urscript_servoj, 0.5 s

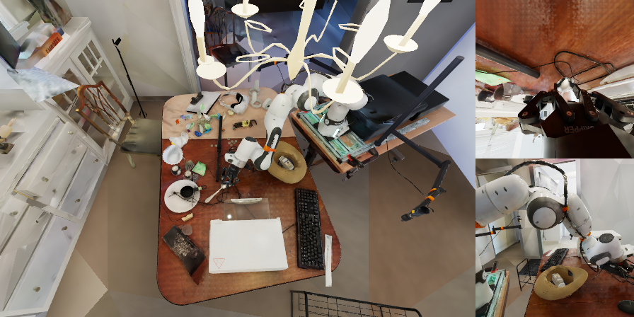R joints -15 70 22 -82 1 186 -35, 825 49 53, 61 21 -77, -34 94 -1, 44. Camera 991 578 1195, -24 -49 -84, -90 43 0
servoj([-0.2544, 1.2131, 0.3862, -1.4244, 0.0221, 3.2441, -0.6042])
rq_move(127)

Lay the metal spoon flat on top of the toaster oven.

servoj([-0.2501, 1.1752, 0.3835, -1.4568, 0.0270, 3.2410, -0.5949])
rq_move(245)
